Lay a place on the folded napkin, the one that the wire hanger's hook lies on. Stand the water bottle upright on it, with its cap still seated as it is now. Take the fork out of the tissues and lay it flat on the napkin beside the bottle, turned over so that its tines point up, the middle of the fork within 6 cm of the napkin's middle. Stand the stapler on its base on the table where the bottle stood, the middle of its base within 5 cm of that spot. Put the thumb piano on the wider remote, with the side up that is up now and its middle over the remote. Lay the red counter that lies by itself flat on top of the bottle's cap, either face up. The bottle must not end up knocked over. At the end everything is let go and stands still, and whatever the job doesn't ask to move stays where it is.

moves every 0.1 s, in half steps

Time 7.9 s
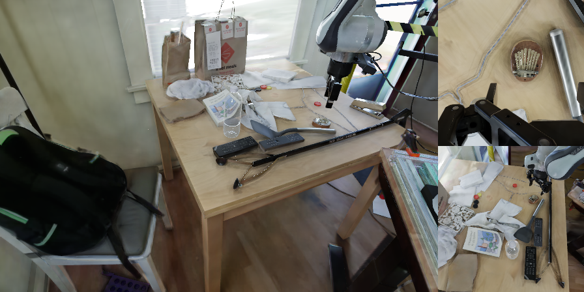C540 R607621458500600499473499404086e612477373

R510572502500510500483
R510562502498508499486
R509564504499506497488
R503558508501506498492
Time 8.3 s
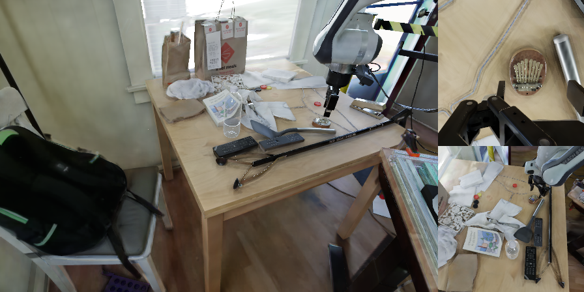C540 R608631458500600499468499405067e610482378

R499554508500506500492
R500548506
R500542506
R500534506
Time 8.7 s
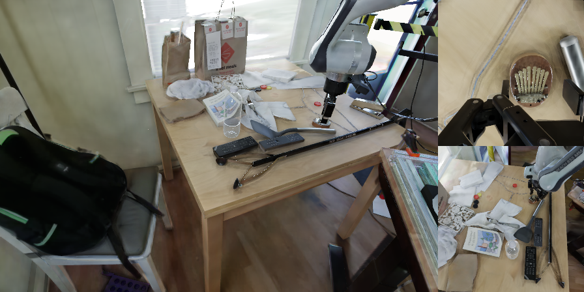C540 R608638458501600498466499406062e608486382

R500520506
R500516506
R498514506
R498514506
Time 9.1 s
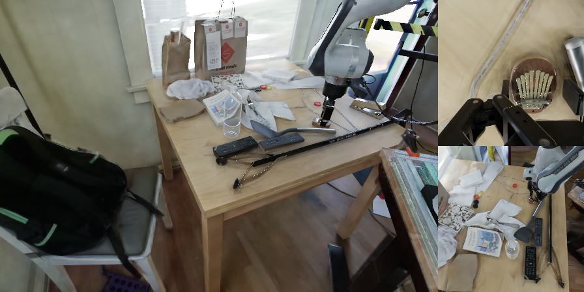C540 R608641458501600498466499406062e607489384

R498514506
R500514504
R500512504
R500510504
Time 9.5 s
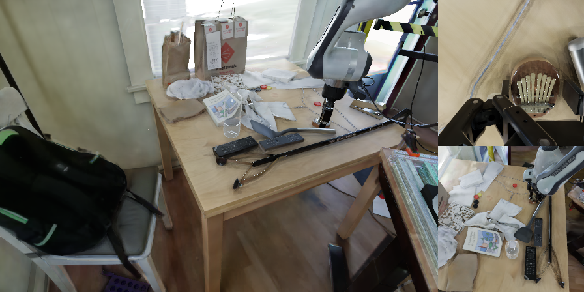C540 R608643458501600498466499406062e607490385

R499506504
R499502504
R499500504
R499498504
R499498504
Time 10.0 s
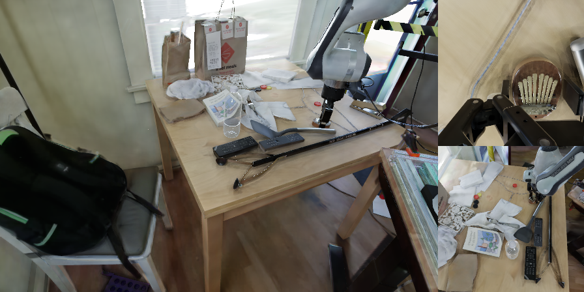C540 R608644458501600499466499406062e607491385

hold
R500498500500498500460
R500500500500498500460
R500500500500500500460
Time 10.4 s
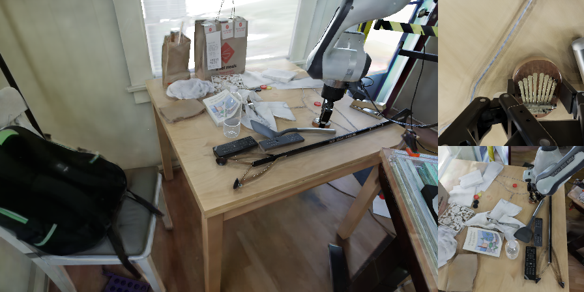C540 R608644459500600499467499406052e607491385

R501500498500500500460
R501500498500500500460
R501500498500500500460
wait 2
R501488498
R501476498
R497442497
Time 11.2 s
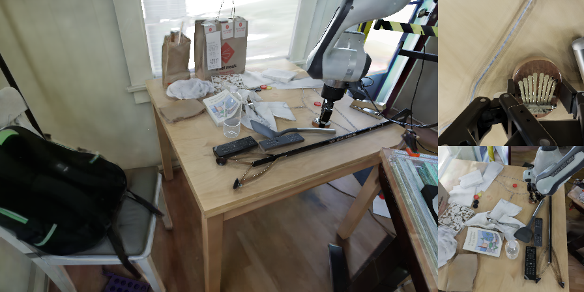C540 R608643459500600499467499406052e607490385

R493408495500502500490
R467380476498506499490
R438368451496512499490
R418396430496514499490
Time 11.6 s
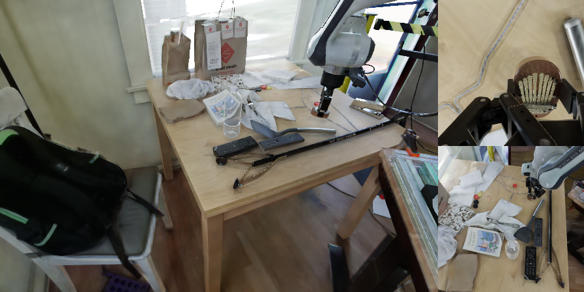C540 R602630461500600501466501406051e608483378

R412430419496514499490
R419460418494514498490
R451480435493512495490
R456486443494512493490
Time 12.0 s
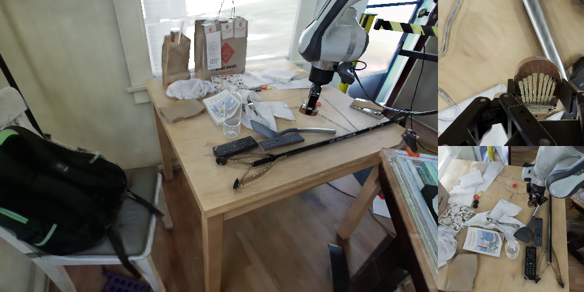C540 R588625452498600501462500408051e606478369

R453488446496514494490
R441486444495514496490
R453486451495512496490
R447486451495512496490
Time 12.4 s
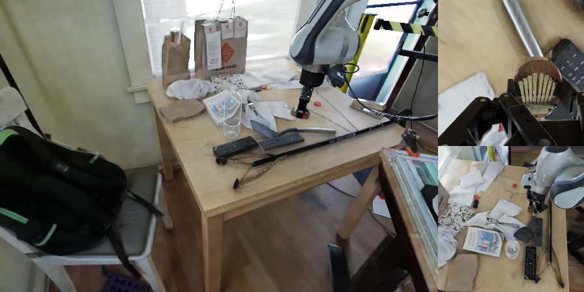C540 R578625447498600501458500409051e603478366

R443486449496514494490
R431486446496516494490
R444486456498512495490
R440486456497512497490
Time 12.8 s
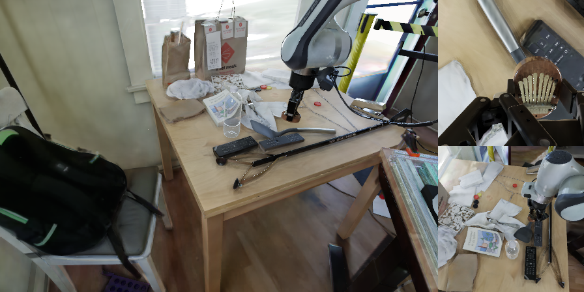C540 R568624440498600500453500412051e601478362

R439488458497514497490
R430488455496514494490
R442490462496512494490
R438494460496512494490
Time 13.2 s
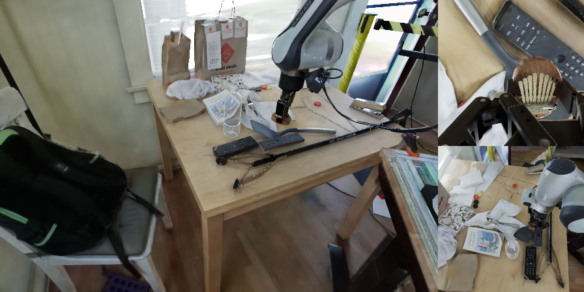C540 R558623435497600500449499414051e598478358

R437498459499514493490
R428500458499514493490
R442502466499512493490
R439502465499512493490
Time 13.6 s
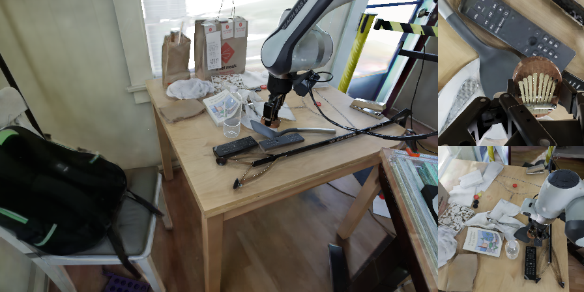C540 R547623429497600500446498416051e596479355

R437502464497512490490
R428500460497512490490
R442500468499510491490
R440502467499510491490
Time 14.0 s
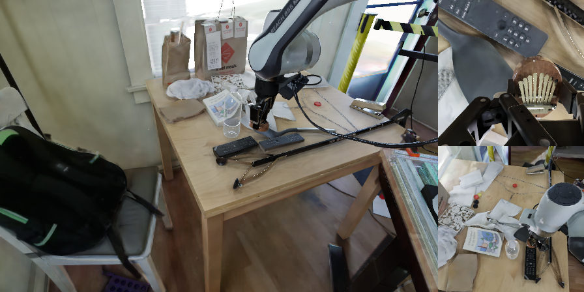C540 R537623424497600499442497418051e592482352

R436502466499512491490
R427502462499512491490
R445502471501510492490
R447516472501510492490
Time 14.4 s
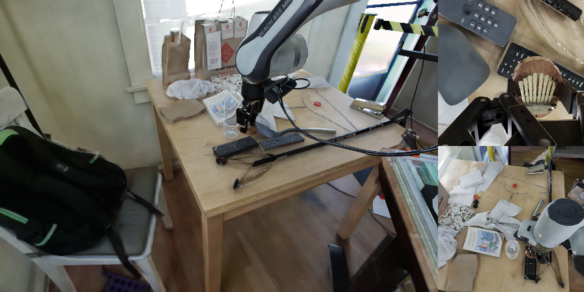C540 R526623419496600499440497420051e589484350

R454526475501510492490
R463526479499508491490
R472536484499506491490
R481538488499506491490
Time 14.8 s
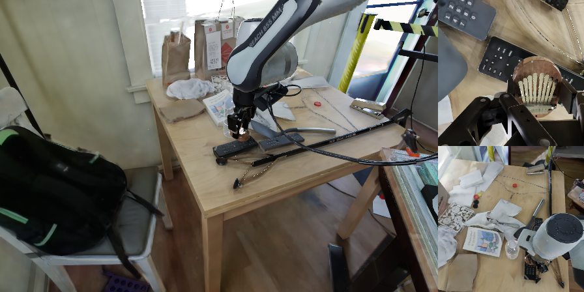C540 R521627416497600499438497421051e586488349

R488536493501506492490
R493534495500506494490
R494528498500506496490
R496524500499506497490
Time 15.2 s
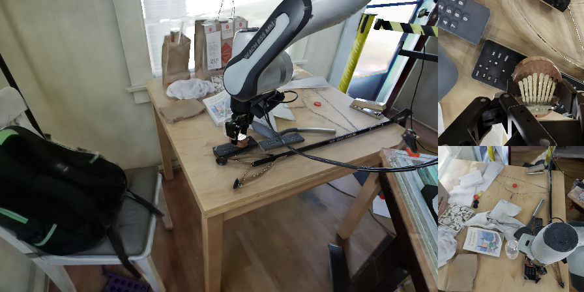C540 R520632414500600499438499421051e583492349

R495520502501506498490
R494518504
R495514502
R495512502
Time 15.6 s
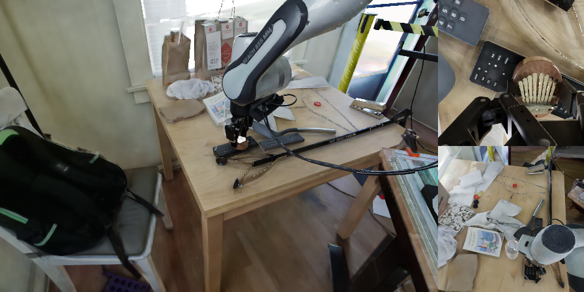C540 R520635415500600499438499421051e582493350

R496512500
R495510502
R495508502
R495506502
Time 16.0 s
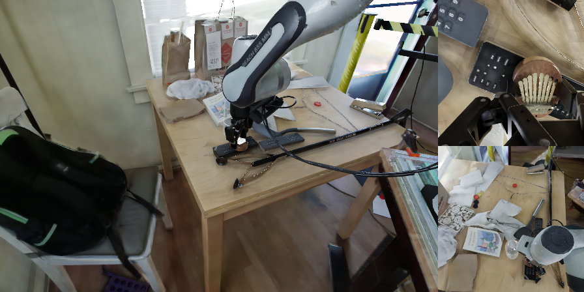C540 R520636415500600499438499422051e581494350

R496502500
R496502500
R496500500
hold
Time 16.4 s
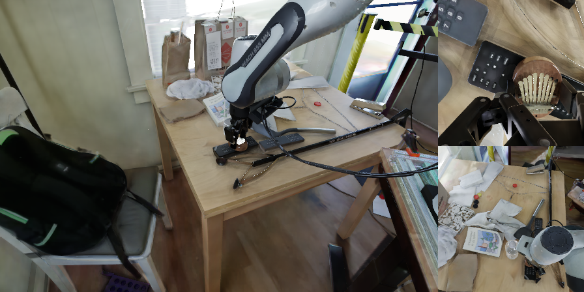C540 R520637415500600499437499422051e581495350

hold
hold
hold
hold
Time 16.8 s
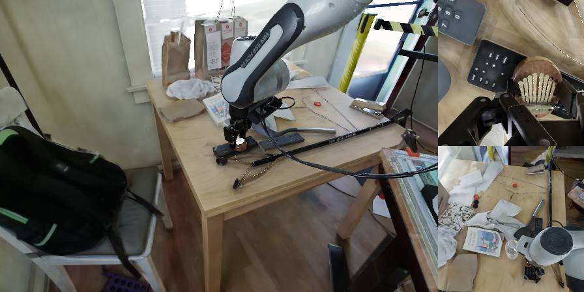C540 R519637415500600499436499423051e581495350

hold
hold
R503498499499500497518
R503498499499500497518
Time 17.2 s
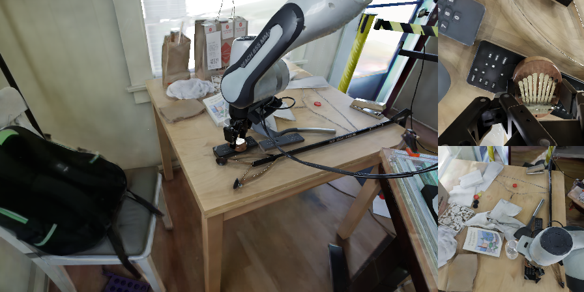C540 R519637415500600499436499423054e581495350

R503498499501500498518
R502498501501498498512
R504500501
R504500501
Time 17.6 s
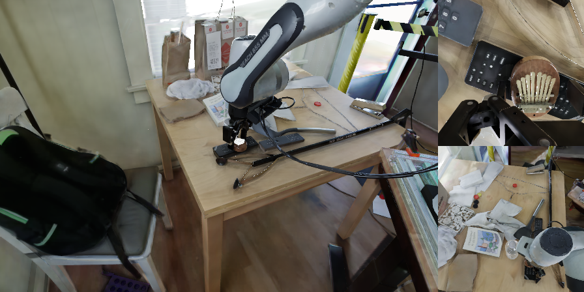C540 R519637414500600499436499423069e581495350

R505500504
R503500503
hold
hold
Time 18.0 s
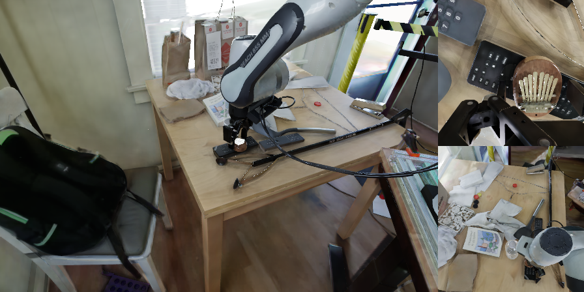C540 R519637415501600499437499423069e581495350

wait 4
R500490500
R500478500
R500446500
R501418498
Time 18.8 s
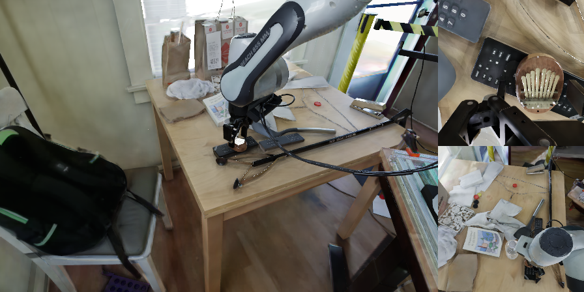C540 R519634416502600500437501422069e581494349

R514384502
R529362507
R557388519497504503500
R580424526494504504500
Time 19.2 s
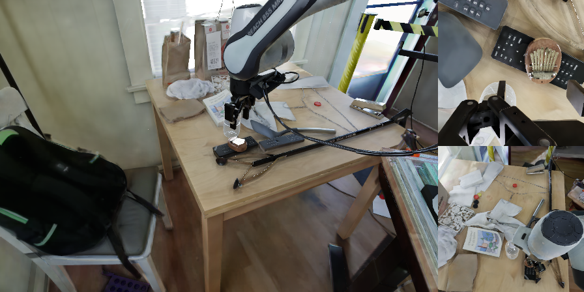C540 R521618421502600501437502423069e587486348

R592460528495502502500
R591490537493500506500
R584504544492500510500
R573510553490500513500
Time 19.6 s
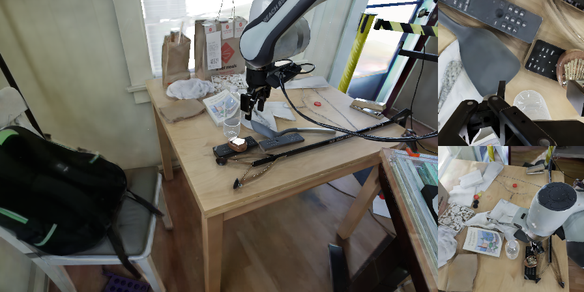C540 R535616429502600499435501424069e592482352

R546506536491500516500
R529508540489504522500
R517510548487506527500
R516514562485508531500
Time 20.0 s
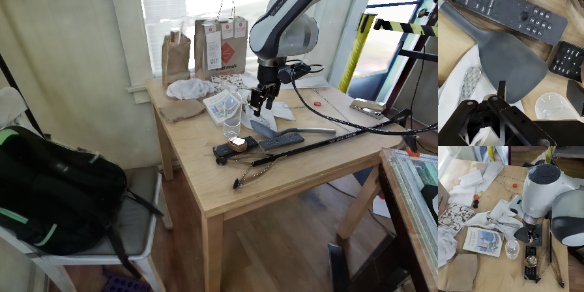C540 R542618437496600494432493427069e594482359

R507508552490506526500
R503512564489506528460
R493516566485508531460
R489518571483508532460
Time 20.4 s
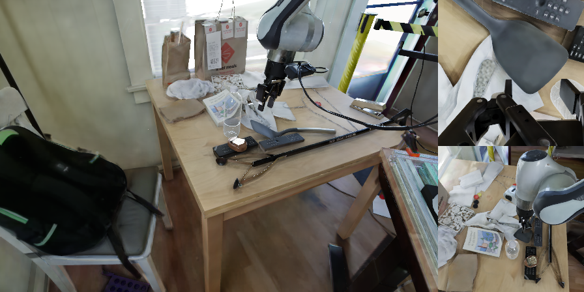C540 R545619447485598489429481432051e597485368

R492522585482510534464
R491522593481512536474
R488522588484510535484
R485522591484510535494
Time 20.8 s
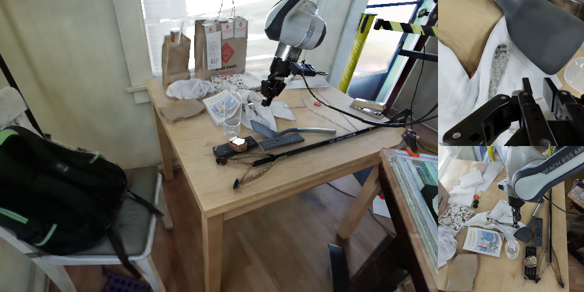C540 R548622459471594481428466439020e600491380

R484522595484512535500
R481520591484512535500
R483520597486512535500
R483520601487512533500
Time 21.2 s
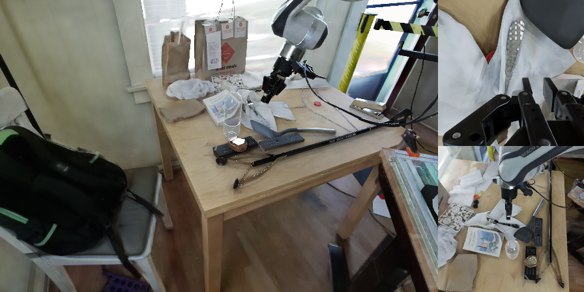C540 R549625471459588476429452448020e604500391

R484518599489510532500
R482512583491508529500
R479510574494506526500
R478506565496506522500
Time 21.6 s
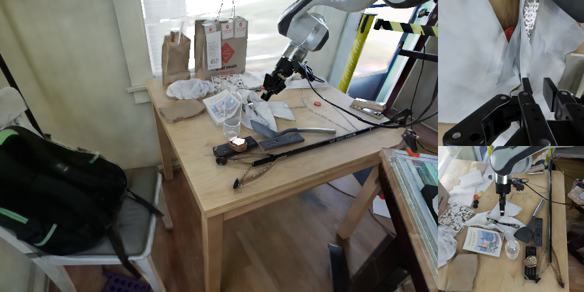C540 R550628481450582472432443454020e609511399

R478504560496506520500
R480500555497506518500
R481498548498508516500
R483496543498508516500
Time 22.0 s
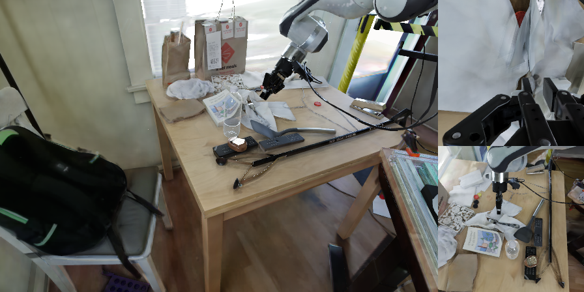C540 R550630487447580472434440455020e611517403

R482494534498508514500
R483492532497506512500
R485492533497506512500
R486492535498506510500
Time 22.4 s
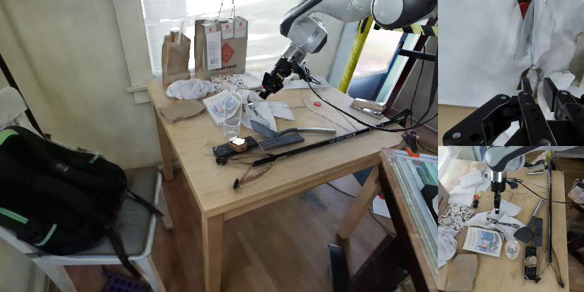C540 R549630489446579471435439455020e612521405

R488492534500506511500
R489492528500506511500
R489490522500506511500
R489488517498506510500
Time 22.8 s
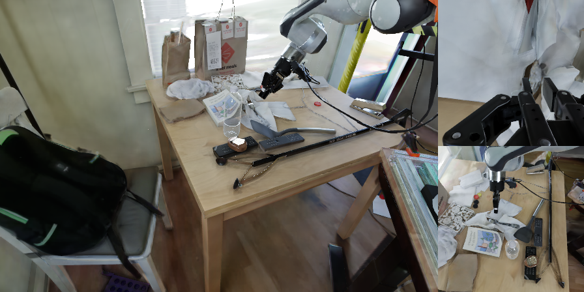C540 R549631491445579472435439455020e613524406

R488488514498506510500
R488486514498506510500
R490488513499504508500
R494492509500504506500
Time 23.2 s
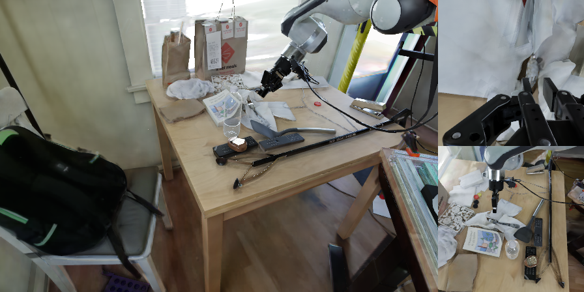C540 R548630493442577472436436457020e614524406

R496498505
hold
hold
hold
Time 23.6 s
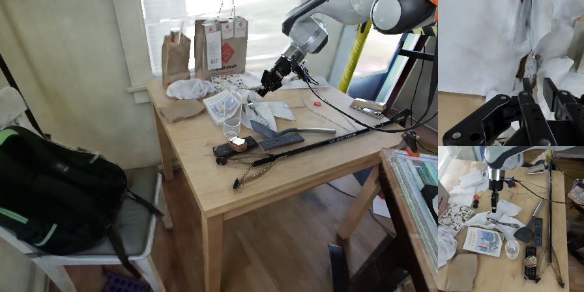C540 R548629493441576472437435458020e614525407

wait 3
R494508498
R488516497
R473536491
R459552490
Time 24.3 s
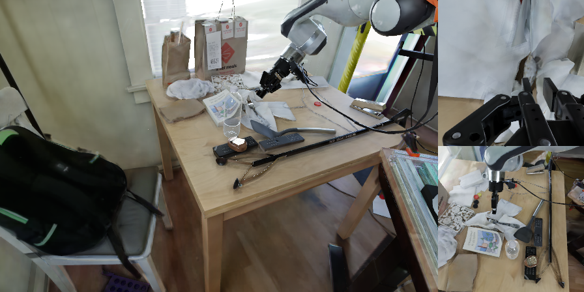C540 R546631492440575472437434458020e614526406

R455560488
R456558491
R465546495
R472534500
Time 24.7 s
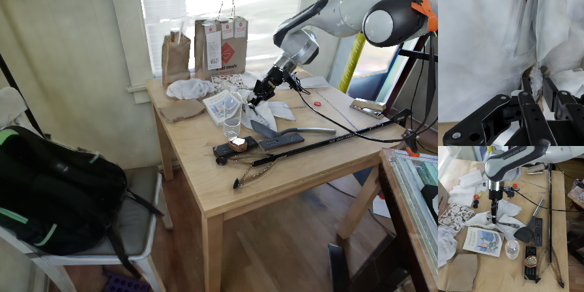C540 R540639489441575471437435458020e612532406

R481524503
R485518505
R490514504
R490510504
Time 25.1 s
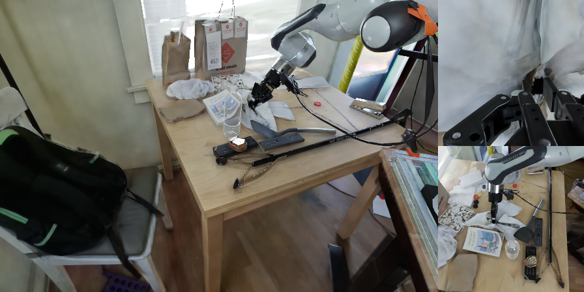C540 R538642489441575471437435458020e611535406

R492508503
R494506504
R494506504
R494506504
R494506504501502496479
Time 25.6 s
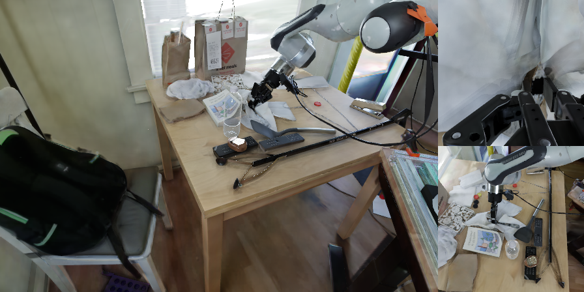C540 R538642489441575472437435458019e611535406

R497506503501502496479
R499508502501500496481
R510514502501500496491
R515514500
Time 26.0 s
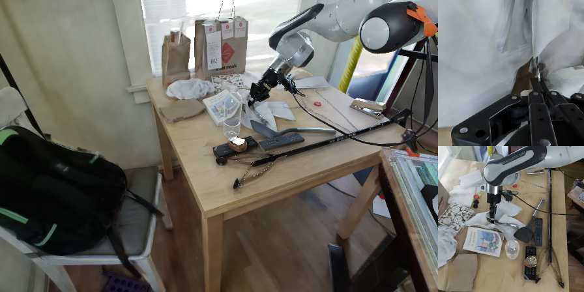C540 R536641489440575472437434458003e610535406

R513510499
R513504499
R512500498
R511486500
R511474500
R511452504
R510432508
R507414505
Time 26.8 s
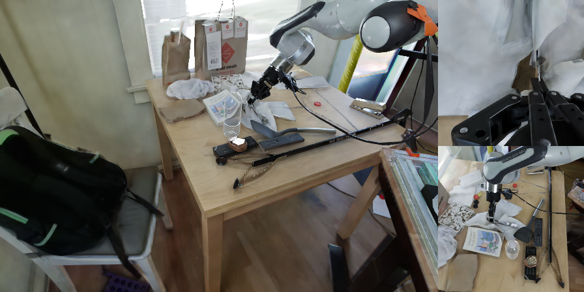C540 R537638491440576474436435458003e611534406

R503404499
R503412488
R506426481494496498497
R508446475494494498497
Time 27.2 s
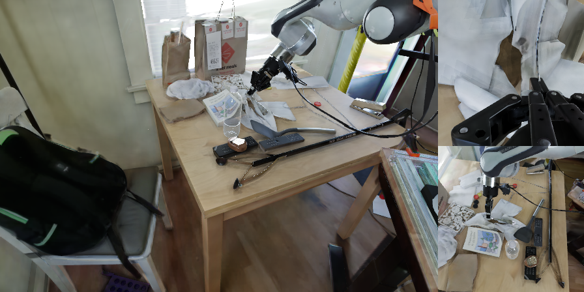C540 R536629494440576476436436457003e611530406

R509462471494494498497
R507470471494494498497
R507472471494494498497
R507472473494494498497
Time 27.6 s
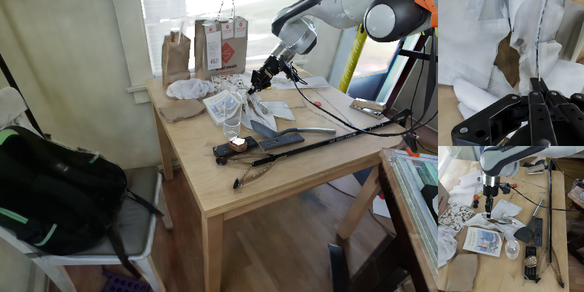C540 R536629494440576475436436458003e611528405

R506470474496494499497
R506472479
R507478483
R504490489
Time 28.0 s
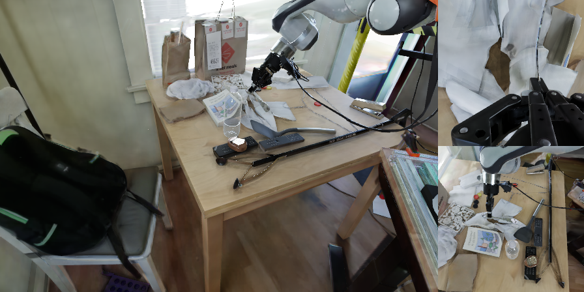C540 R536625491441576473436436457003e611524405

R505500493
R503506499
R499508502
R499504504
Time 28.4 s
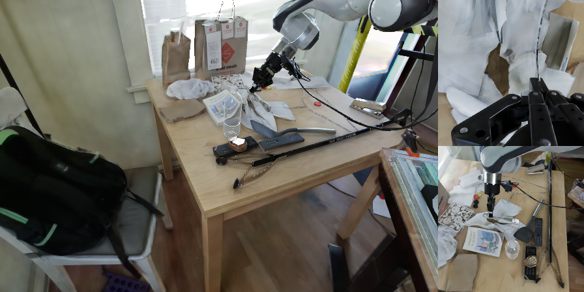C540 R537625490441576472436435458003e611523404

R498502506
R498502506
R498502506
R498502506
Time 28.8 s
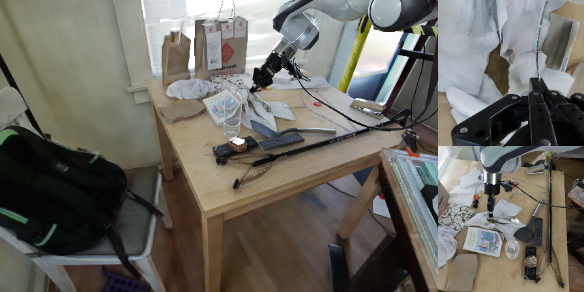C540 R537625490441576472437436457003e611523404

R496502505
R496502505
R512500498496510500497
R528496490494516500497
R552492478486532498497
R569482463478544500497
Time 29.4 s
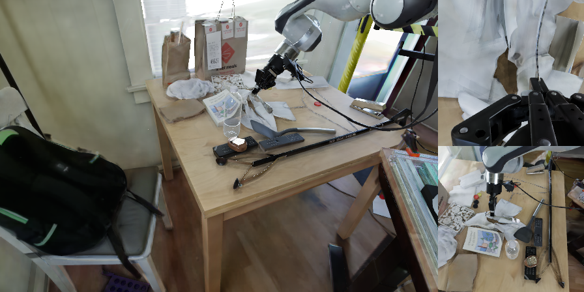C540 R541627490441576474433436463003e611520404

R582474451473550502497
R588470441471552503497
R569472446475542503497
R568476443475542503497
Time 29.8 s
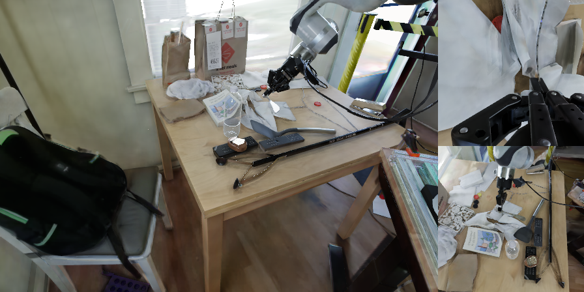C540 R553626485436573479428432484003e615509402

R569482441473544504497
R556486451477538504497
R561490451475540503497
R564492453473544504497
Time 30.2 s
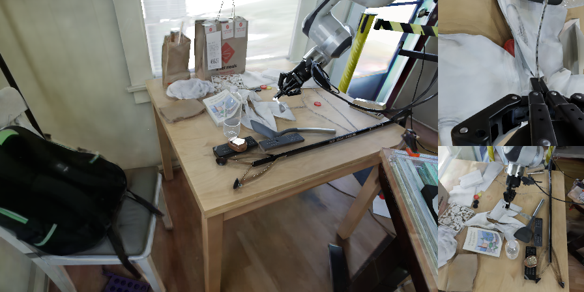C540 R563626479432571482428431503003e618502400

R564494454466550504497
R561496456464552503497
R539490468457554500497
R519486480450556495497
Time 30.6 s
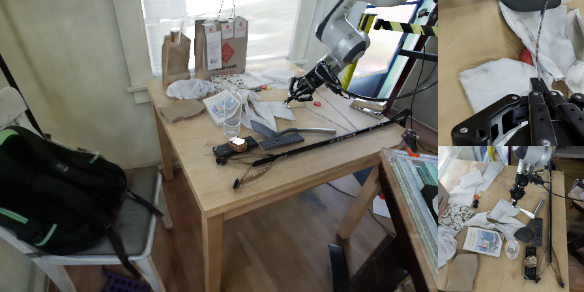C540 R572628474428568486431434531003e621498399

R501482487438564492497
R492482493428572491497
R491484494418584489497
R491486494408590487497
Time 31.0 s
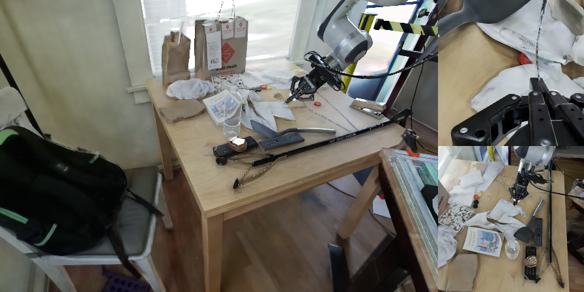C540 R573628474428568487446457572003e621497398

R494488493403596485497
R492486493398600485497
R492486493398600487497
R493486491398600487497
